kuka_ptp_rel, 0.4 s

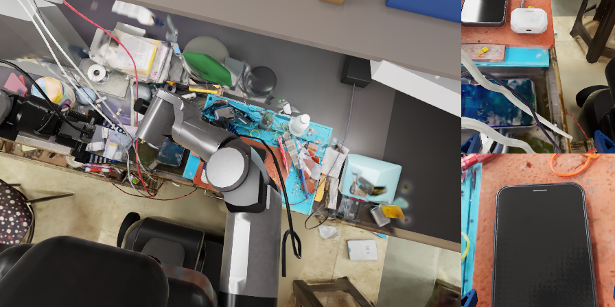R joints -88 -12 100 -61 -81 98 78, 344 -120 35, -4 -62 -78, -100 7 0, 91. L joints -10 54 -6 -102 -71 -83 -11, 274 169 126, -7 -83 -56, -100 5 6, 72. Camera 233 -138 942, 12 2 -99, 24 -97 1

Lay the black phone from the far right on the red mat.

R: PTP_REL {A1 -2.55, A2 -1.83, A3 -1.54, A4 -3.60, A5 -1.45, A6 2.31, A7 1.17}
R: GRIP(91.6)
L: GRIP(72.3)
